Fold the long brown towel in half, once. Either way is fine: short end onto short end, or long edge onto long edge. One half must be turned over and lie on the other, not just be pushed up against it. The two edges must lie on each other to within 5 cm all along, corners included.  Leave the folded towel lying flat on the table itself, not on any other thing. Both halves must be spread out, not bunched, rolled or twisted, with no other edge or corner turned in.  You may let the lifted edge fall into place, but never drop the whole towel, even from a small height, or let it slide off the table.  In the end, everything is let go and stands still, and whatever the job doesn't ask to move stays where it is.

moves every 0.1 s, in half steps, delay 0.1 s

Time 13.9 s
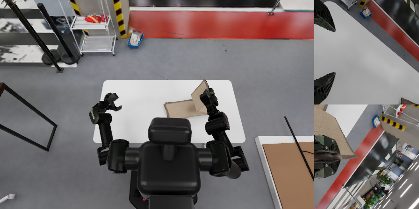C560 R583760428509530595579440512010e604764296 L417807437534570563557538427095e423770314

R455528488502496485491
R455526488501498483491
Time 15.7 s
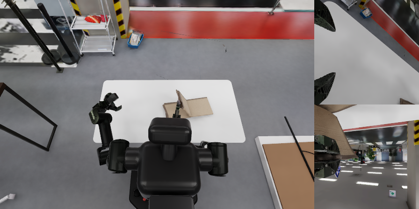C560 R533781417519495598498400495012e578772314 L417807437534570563557538427095e423770314

R471534494501486496535e500512452
R464542492499476502518e519512436
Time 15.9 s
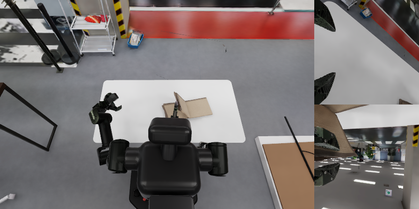C560 R529784416516493599495400494038e576773312 L417807437534570563557538427095e423770314

R472560483495476506507
R464556486496476507500
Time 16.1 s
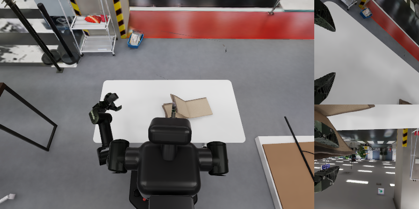C560 R525788415506494600497400494048e578774306 L417807437534570563557538427095e423770314

R476536490497484505500
R472532490495486506500
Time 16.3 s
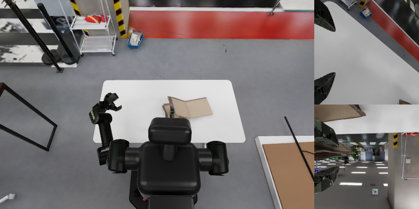C560 R521793414498495600500400495049e580774303 L417807437534570563557538427095e423770314

R454538486494480508500
R465530487495484506500
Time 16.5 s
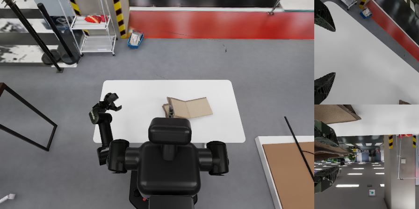C560 R517796413492496600503400497049e581774303 L417807437534570563557538427095e423770314

R464520486493486506500
R442516482491482511500
